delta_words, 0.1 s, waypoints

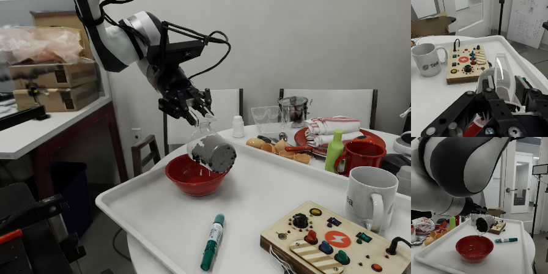R -20 203 576, 47 35 -81, -87 2 -50, 27. Camera 403, -3 39 92, 100 6 0

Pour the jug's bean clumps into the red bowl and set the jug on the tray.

R left 9 down 11 away 23 tipnear 9 cw 1 tipright 4 close 27
